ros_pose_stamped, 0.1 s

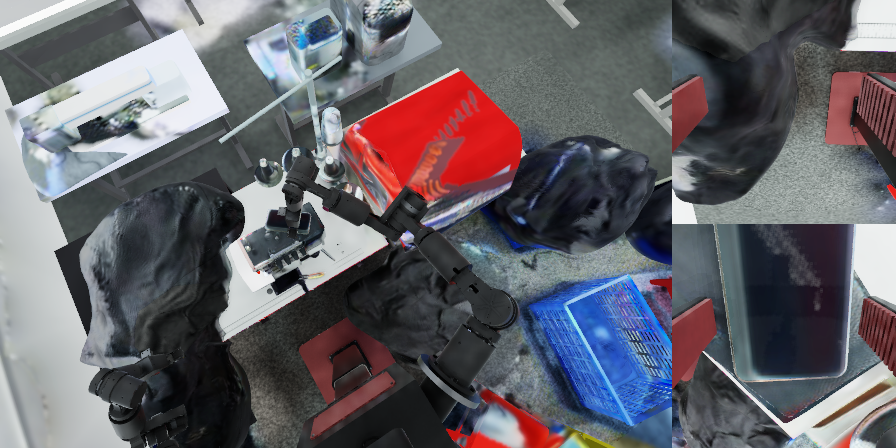R 577 -116 271, 8 6 -100, 77 -63 2, 84. L 371 476 258, -1 3 -100, 2 -100 -3, 86. Camera 231 -78 1467, 21 -13 -97, -51 -86 0
right_pose: {position: {x: 0.5773, y: -0.1157, z: 0.2706}, orientation: {x: -0.903, y: -0.427, z: -0.048, w: 0.010}}
right_gripper: {position: 0.0840}
left_pose: {position: {x: 0.3713, y: 0.4760, z: 0.2582}, orientation: {x: -1.000, y: -0.008, z: 0.003, w: 0.014}}
left_gripper: {position: 0.0856}

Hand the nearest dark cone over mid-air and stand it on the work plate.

right_pose: {position: {x: 0.5738, y: -0.1244, z: 0.2822}, orientation: {x: -0.917, y: -0.388, z: -0.091, w: -0.011}}
right_gripper: {position: 0.0856}
left_pose: {position: {x: 0.3719, y: 0.4738, z: 0.2575}, orientation: {x: -1.000, y: -0.008, z: 0.003, w: 0.014}}
